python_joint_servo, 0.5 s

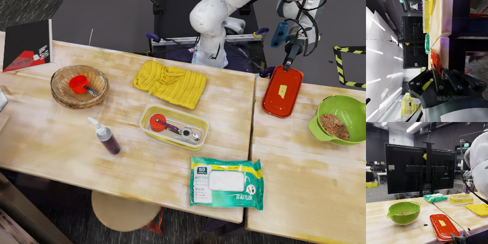R joints 46 34 52 -137 -66 60 83, 185 292 14, 88 -47 -4, -4 2 -100, 14. Camera 835 -153 821, -46 1 -89, 3 100 0
arm.servo_j([0.807, 0.600, 0.908, -2.393, -1.146, 1.048, 1.451])
arm.gripper.move(0.014)

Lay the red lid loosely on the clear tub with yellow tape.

arm.servo_j([0.537, 0.232, 1.024, -2.543, -1.075, 1.186, 1.244])
arm.gripper.move(0.000)
